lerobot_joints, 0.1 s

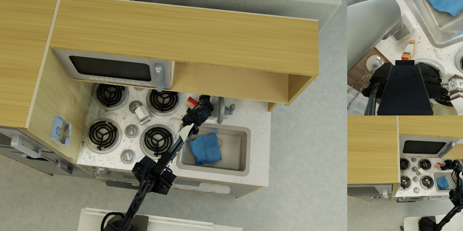R joints -26 41 -23 25 52 86, 463 -177 104, 44 11 -89, -75 59 -30, 49. Camera 53 -149 1249, 30 4 -95, 14 -99 0
{"j1.pos": -26.4, "j2.pos": 41.2, "j3.pos": -22.8, "j4.pos": 24.6, "j5.pos": 51.9, "j6.pos": 85.8, "grip.pos": 99}

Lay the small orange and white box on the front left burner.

{"j1.pos": -26.2, "j2.pos": 41.8, "j3.pos": -23.1, "j4.pos": 24.0, "j5.pos": 52.3, "j6.pos": 86.1, "grip.pos": 99}
